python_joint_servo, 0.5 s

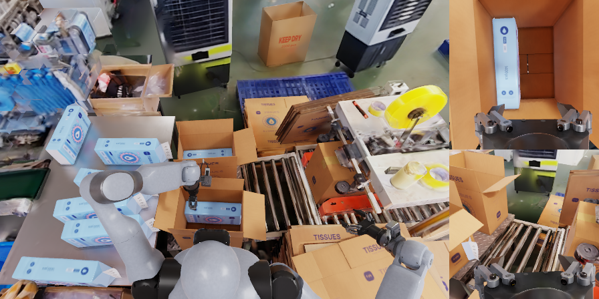R joints -123 37 108 93 38 -23 -78, 302 -568 513, 71 39 -58, 50 -87 3, 90. L joints 96 71 -57 -112 -79 31 39, 386 123 446, -1 0 -100, -100 5 1, 89. Camera -114 -41 1619, 57 2 -82, 2 -100 -1
right.servo_j([-2.150, 0.651, 1.893, 1.630, 0.670, -0.402, -1.369])
right.gripper.move(0.090)
left.servo_j([1.682, 1.247, -1.003, -1.961, -1.379, 0.539, 0.673])
left.gripper.move(0.089)

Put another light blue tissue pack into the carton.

left.servo_j([1.257, 1.080, -0.701, -2.096, -1.177, 0.362, 0.938])
left.gripper.move(0.090)
